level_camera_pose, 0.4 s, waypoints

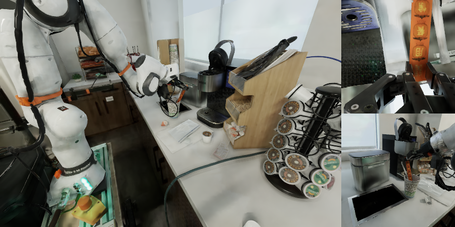R 68 283 823, 62 58 53, -52 -19 83, 24. Camera 483, -4 49 87, 100 8 0
R517571456562558553448481583024

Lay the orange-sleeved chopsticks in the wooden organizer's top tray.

R517571456562558553448481583000
